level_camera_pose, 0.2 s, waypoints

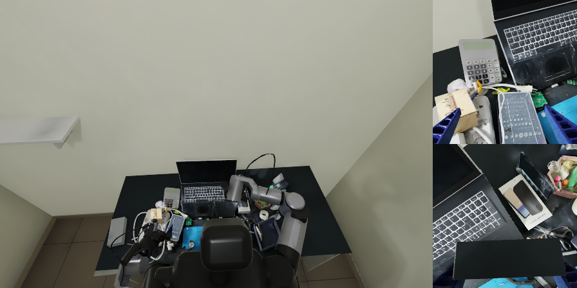R 96 1056 558, 9 90 43, 88 13 -46, 88. L -329 1113 414, 24 42 87, 95 8 -29, 103. Camera 1313, -1 73 68, 100 2 0
R524764389509590543588513454088 L418778353524542587595508471103

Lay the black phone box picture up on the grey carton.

R516763387506591542587516453073 L425778354527537589594509468103
